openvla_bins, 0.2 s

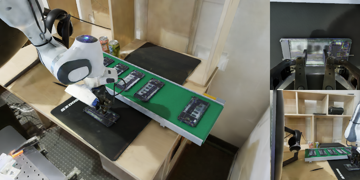R -153 88 830, 1 74 67, 80 39 -45, 39. Camera 646, -1 -74 -67

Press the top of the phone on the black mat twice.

128 130 129 128 128 128 0
